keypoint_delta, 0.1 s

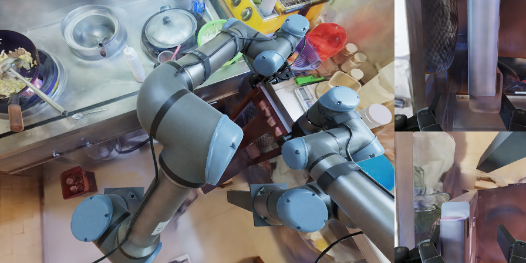R 396 686 187, 5 99 -12, -92 0 -38, 65. L 306 683 470, 0 100 0, -92 0 -39, 65. Camera 765, 2 95 32, 100 -2 0

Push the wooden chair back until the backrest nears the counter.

R499499501498500496505501501 L505502500504500503496500498
